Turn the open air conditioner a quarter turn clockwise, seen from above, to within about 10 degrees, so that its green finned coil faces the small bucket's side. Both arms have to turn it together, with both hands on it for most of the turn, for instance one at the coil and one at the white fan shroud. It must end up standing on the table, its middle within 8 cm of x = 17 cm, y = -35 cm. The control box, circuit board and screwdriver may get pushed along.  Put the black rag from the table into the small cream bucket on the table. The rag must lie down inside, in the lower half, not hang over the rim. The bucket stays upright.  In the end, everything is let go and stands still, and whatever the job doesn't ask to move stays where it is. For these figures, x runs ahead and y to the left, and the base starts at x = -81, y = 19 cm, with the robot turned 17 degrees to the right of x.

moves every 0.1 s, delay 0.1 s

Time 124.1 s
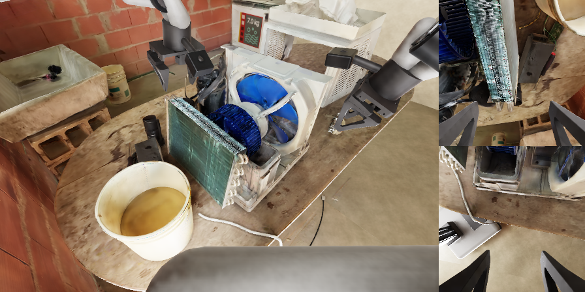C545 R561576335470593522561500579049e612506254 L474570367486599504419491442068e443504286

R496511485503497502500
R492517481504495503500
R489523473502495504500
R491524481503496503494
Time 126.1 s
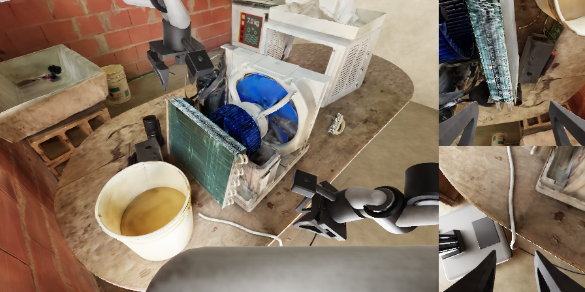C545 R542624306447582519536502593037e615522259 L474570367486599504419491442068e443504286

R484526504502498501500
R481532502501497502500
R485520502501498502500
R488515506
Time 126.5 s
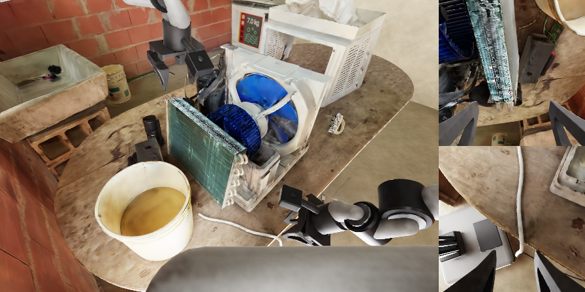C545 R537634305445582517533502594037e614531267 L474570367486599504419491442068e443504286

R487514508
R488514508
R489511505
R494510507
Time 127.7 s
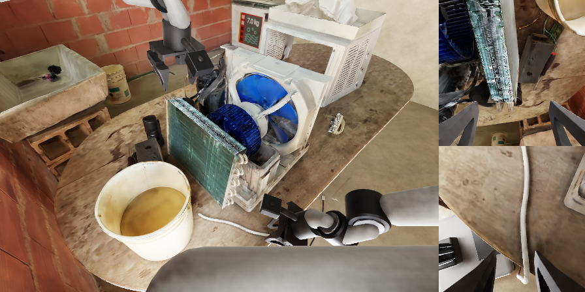C545 R529644308444581517532502595037e610543275 L474570367486599504419491442068e443504286

R500500505
R500500505
R500500505
R500500505
R500500503
hold
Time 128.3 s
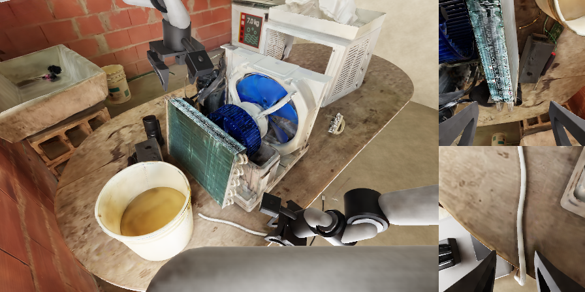C545 R529644309444581518533501595037e610543276 L474570367486599504419491442068e443504286

hold
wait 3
R498503501
R496507503500499500500
R492512504500498500500
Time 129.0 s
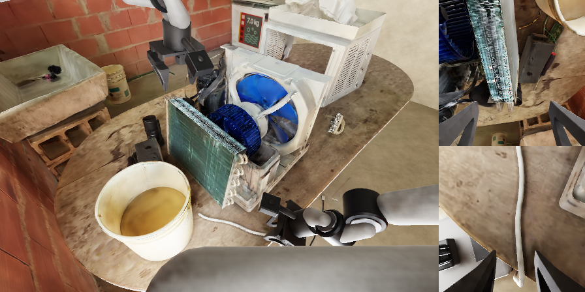C545 R528645310444581519533501594037e609544276 L474570367486599504419491442068e443504286

R489515504500497500500
R488514502500497500492
R489512501500497500492
R493507500
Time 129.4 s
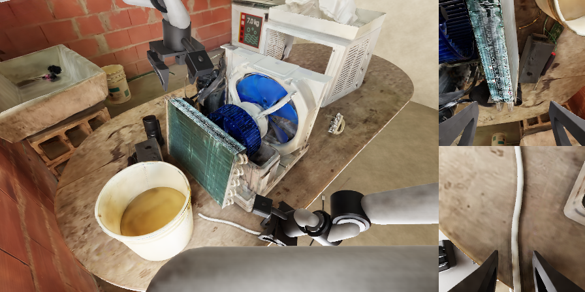C545 R525651312444581518531500595028e607550280 L474570367486599504419491442068e443504286

R495506501
R495506500
R496506500
R496504499e500508498
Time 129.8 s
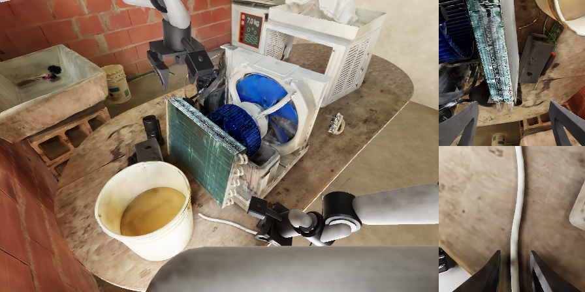C545 R523654312444581518530500595028e605552281 L474570367486599504419491442068e443504286

R498502500500499500472e502506497
R499501498499499501472
R500501496499499500486
R501500498500499500495
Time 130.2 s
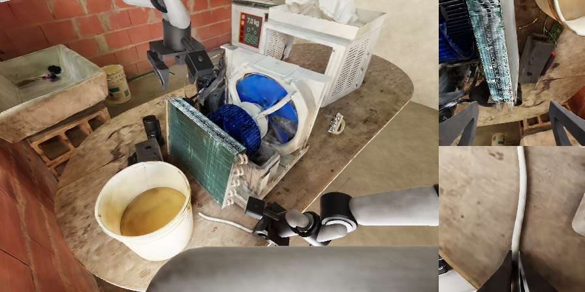C545 R522654313444581517530500595006e605555281 L474570367486599504419491442068e443504286

R501500498500499500495
R501500498500500500495
R501499499500502500495
R502498500499503500495
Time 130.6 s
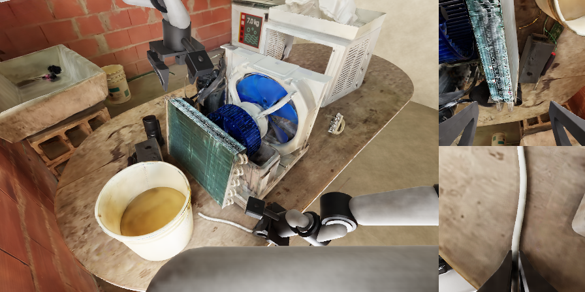C545 R522654313444581518530500595006e605555281 L474570367486599504419491442068e443504286

R503498502499505500495
R503498505500507500495
R502498506501507500495
R501499505500507500495
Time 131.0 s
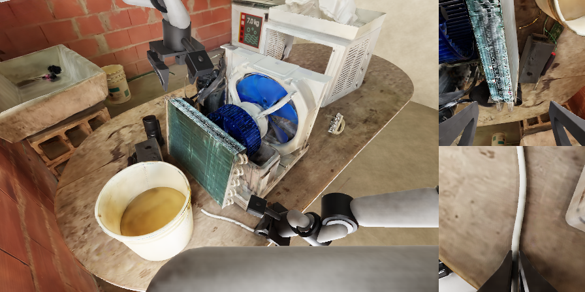C545 R523654314445581521536501593006e606555280 L474570367486599504419491442068e443504286

R501499504500504500495
R500499503
R500498502
R499498502
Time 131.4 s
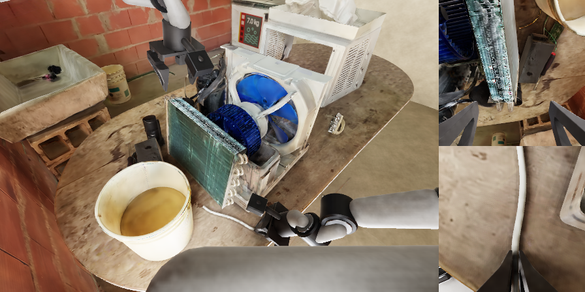C545 R523654315446581523540501592006e606556280 L474570367486599504419491442068e443504286

R500498502
R500499502
R500499502
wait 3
R500500500500503500495
R500500501500505500495
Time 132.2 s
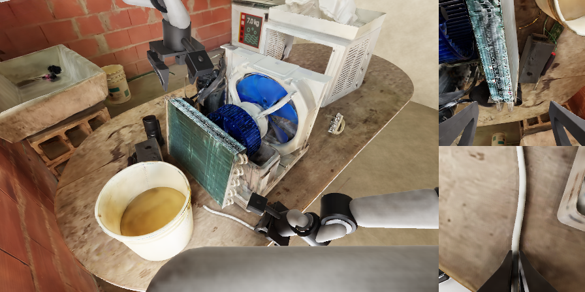C545 R523654315447581524541500591006e606556280 L474570367486599504419491442068e443504286

R499500499500505501495
R499500499500504501495
R499500498499502500514
R499501498499501500509
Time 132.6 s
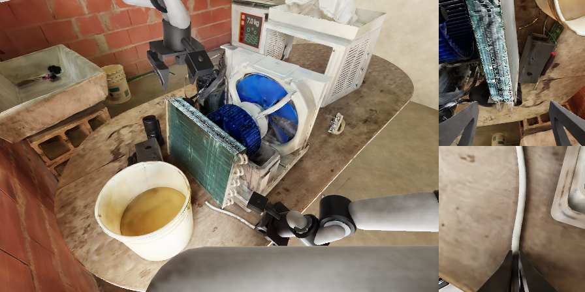C545 R524654316448581528547500588007e606557279 L474570367486599504419491442068e443504286

R499500498499500501507e502504497
R499501498
R500501497
R500501498
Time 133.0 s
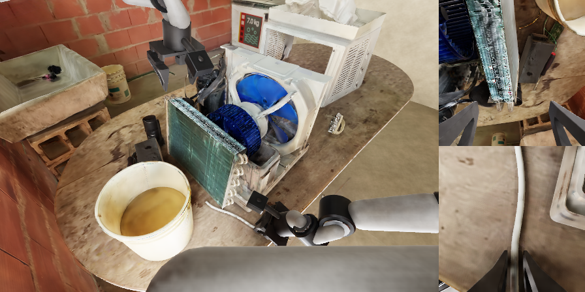C545 R523654316448581528548500588015e606558279 L474570367486599504419491442068e443504286

R500500499500500500518
R500500499500500500518
R501500500500500500510
hold
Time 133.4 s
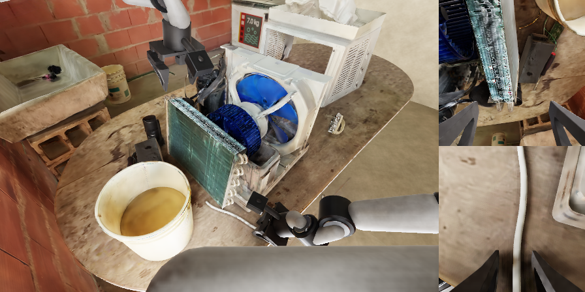C545 R523654315448581527547501588031e606558278 L474570367486599504419491442068e443504286

hold
hold
R502497499500500499511
R504494498500500499511
R508487497500500500516
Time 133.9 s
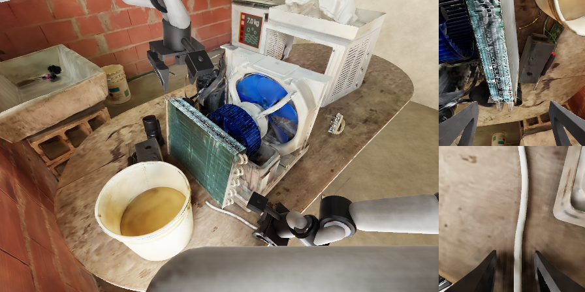C545 R524654315448581527547501588039e607557278 L474570367486599503419491442068e443504286

R509481495501500501511
R512473494501500501516
R513467493500500500511
R514461494500500501516e516468479
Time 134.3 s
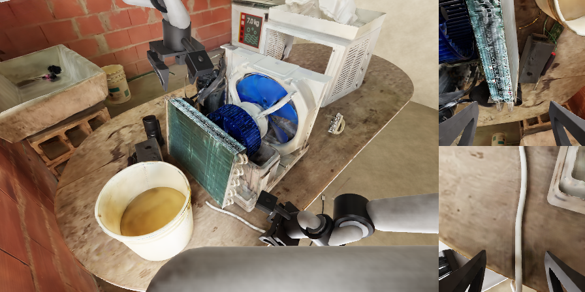C545 R528647312449581527547501588059e611550274 L474570367486599503419491442068e443504286

R516460494501500501511e515466475
R517466495501501499506
R515470495
R508476497
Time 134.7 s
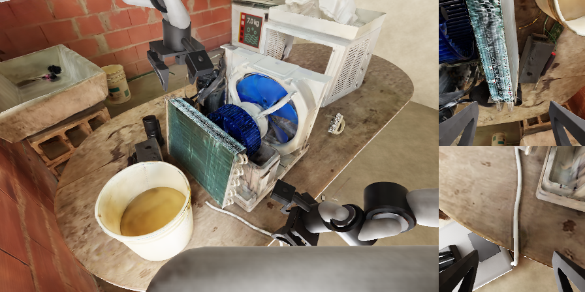C545 R534632309449581528547500588071e616537266 L474570367486599503419491442068e443504286

R505484497
R502493498
R499496497
R497498498
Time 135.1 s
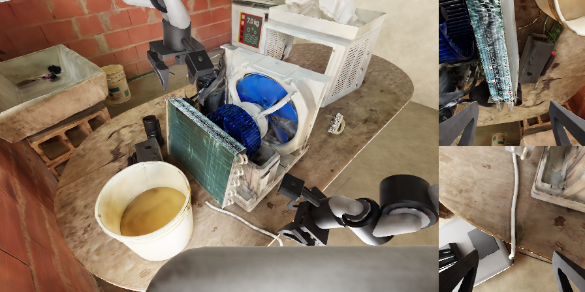C545 R537627309449581528548499588071e617532262 L474570367486599503419491442068e443504286

R497498499
R497498499
R497498499
R497498499
R498498499
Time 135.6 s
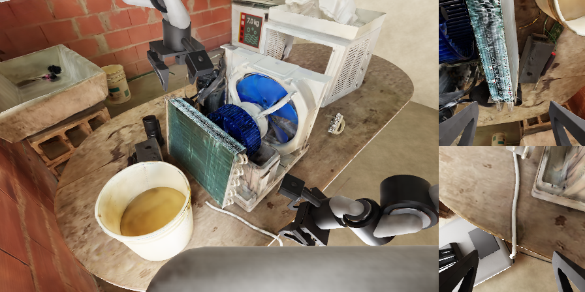C545 R537627308449581528548500588071e617531262 L474570367486599503419491442068e443504286

hold
hold
hold
hold
hold
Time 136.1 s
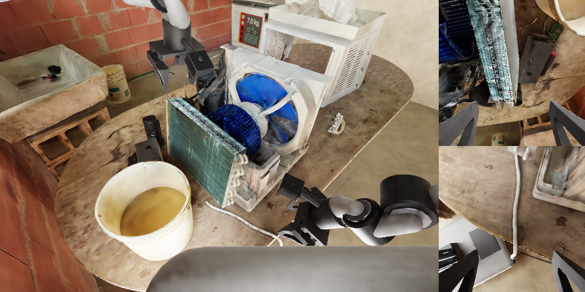C545 R537627308449581528548500588071e617531262 L474570367486599503419491442068e443504286

hold
hold
hold
hold
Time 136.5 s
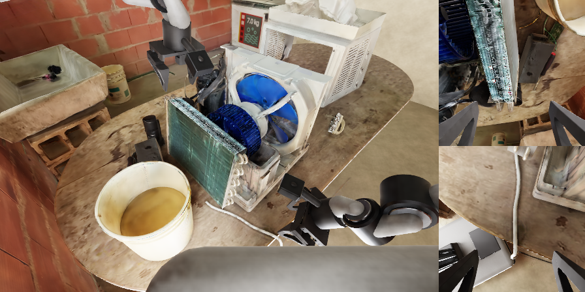C545 R537627308449581528548500588071e617531262 L474570367486599503419491442068e443504286

hold
hold
hold
hold
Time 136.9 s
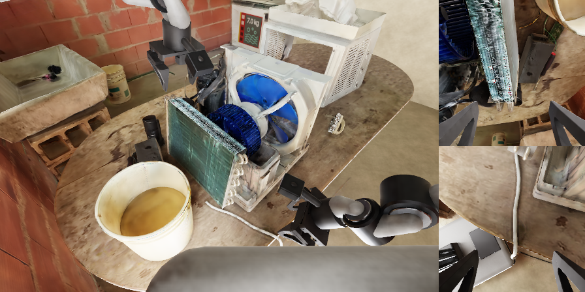C545 R537627308449581528548500588071e617531262 L474570367486599503419491442068e443504286

done
